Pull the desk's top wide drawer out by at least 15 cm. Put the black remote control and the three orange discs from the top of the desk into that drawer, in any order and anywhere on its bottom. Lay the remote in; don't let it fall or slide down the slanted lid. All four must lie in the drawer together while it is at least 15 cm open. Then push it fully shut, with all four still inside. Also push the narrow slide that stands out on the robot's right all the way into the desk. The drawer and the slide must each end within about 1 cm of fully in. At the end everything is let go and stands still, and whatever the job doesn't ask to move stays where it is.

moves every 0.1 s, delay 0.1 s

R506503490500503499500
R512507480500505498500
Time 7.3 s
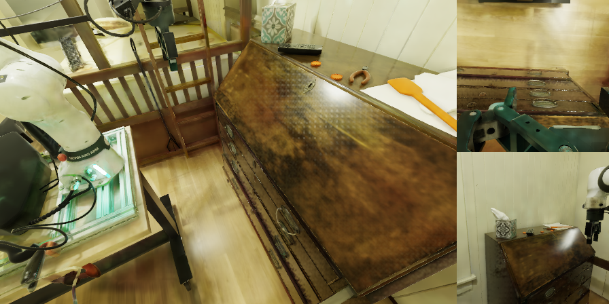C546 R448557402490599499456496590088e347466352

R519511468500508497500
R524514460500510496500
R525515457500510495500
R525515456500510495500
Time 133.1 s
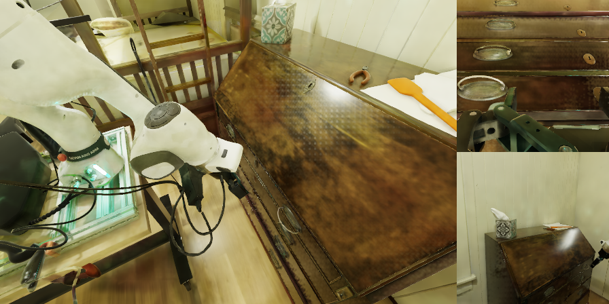C546 R498626334538591514462501593088e405484317

done
